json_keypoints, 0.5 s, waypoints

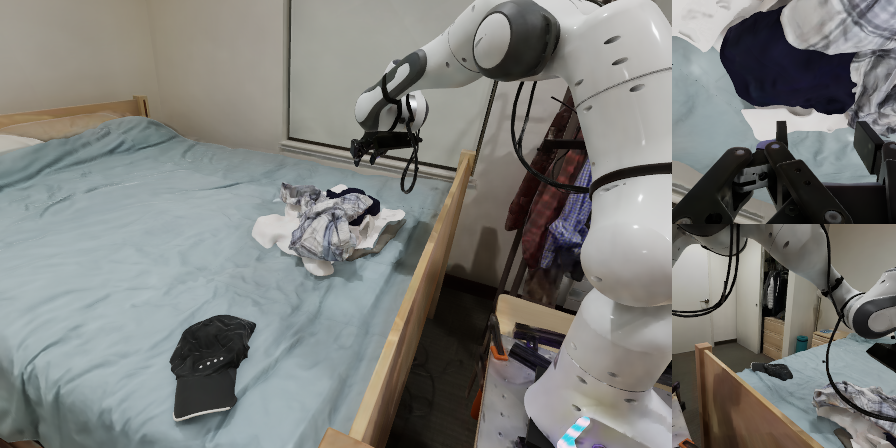R 657 -471 362, 39 -27 -88, 53 85 -3, 53. Camera 156 532 707, 45 -77 -46, -84 -53 6
{"arm": {"points": [610.1, -438.1, 467.3, 637.4, -501.6, 362.6, 676.2, -439.7, 360.7]}}

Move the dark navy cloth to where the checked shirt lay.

{"arm": {"points": [600.7, -441.2, 467.4, 630.0, -506.9, 364.6, 671.5, -446.6, 364.0]}}
